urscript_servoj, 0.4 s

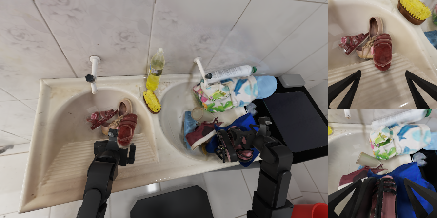R joints -11 6 -2 -120 -5 0 80, 439 -238 92, 77 -3 -64, -1 -100 3, 99. L joints 17 -42 -20 100 50 5 -59, 476 283 21, 60 -27 -75, -30 -95 9, 100. Camera 337 240 638, 39 -25 -89, -21 -96 18
servoj([-0.1921, 0.1123, -0.0297, -2.0860, -0.0907, -0.0060, 1.4042]) # right
rq_move(2) # right
servoj([0.3011, -0.7401, -0.3452, 1.7439, 0.8812, 0.0953, -1.0276]) # left
rq_move(1) # left

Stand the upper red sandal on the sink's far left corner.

servoj([-0.1904, 0.1077, -0.0254, -2.0852, -0.0846, -0.0074, 1.4015]) # right
servoj([0.3536, -0.6670, -0.4103, 1.5875, 0.8384, 0.0384, -0.9461]) # left
rq_move(22) # left
